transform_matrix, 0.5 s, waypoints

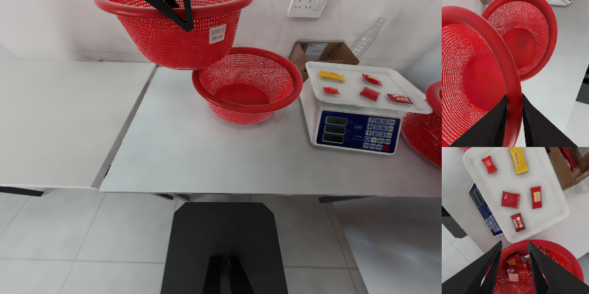R 496 -505 216, 20 24 -95, 80 -60 2, 45. L 519 87 274, 33 -29 -90, -94 -20 -29, 22. Base. Camera 221 25 348, 49 0 -87, 1 -100 1
right matrix: 0.570 0.796 0.203 0.496 0.760 -0.604 0.238 -0.505 0.312 0.019 -0.950 0.216; gripper: 0.045
left matrix: 0.093 -0.938 0.333 0.519 -0.937 -0.196 -0.288 0.087 0.336 -0.286 -0.898 0.274; gripper: 0.022
base: 0.000 0.000 0.000

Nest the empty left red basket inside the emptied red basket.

right matrix: 0.569 0.797 0.203 0.496 0.760 -0.604 0.239 -0.505 0.313 0.018 -0.950 0.216
left matrix: 0.061 -0.939 0.338 0.467 -0.939 -0.169 -0.300 -0.087 0.339 -0.299 -0.892 0.249; gripper: 0.000
base: 0.000 0.000 -0.001
